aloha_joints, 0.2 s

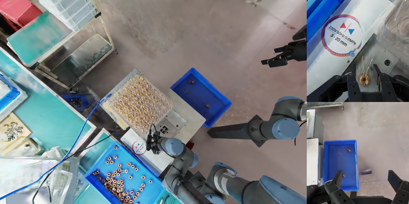R joints -71 -55 -112 -77 81 15, 376 -348 438, 45 -1 -89, 1 -100 2, 88. L joints -73 -98 -146 -7 100 -27, 419 325 50, 26 26 -93, 70 -71 0, 35. Camera 449 301 1020, 17 -16 -97, -64 -77 1
[-1.274, -1.717, -2.547, -0.116, 1.742, -0.472, 0.40, -1.246, -0.957, -1.960, -1.351, 1.414, 0.259, 1.00]

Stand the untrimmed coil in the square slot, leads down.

[-1.272, -1.717, -2.550, -0.119, 1.739, -0.471, 0.41, -1.246, -0.957, -1.960, -1.351, 1.414, 0.259, 1.00]
